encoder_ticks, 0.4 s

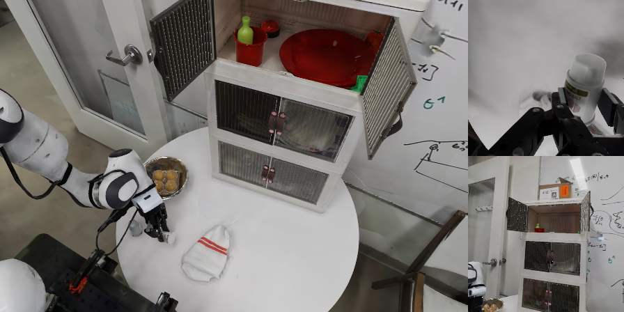R joints 56 76 -25 -110 35 155 75, 396 86 70, -20 -41 -89, 87 33 -35, 37. Camera 131 -338 1100, 53 29 -80, 49 -87 0
2684,2913,1766,793,2444,3807,2898,37

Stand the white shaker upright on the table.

2288,2792,1903,810,2479,3564,2526,0
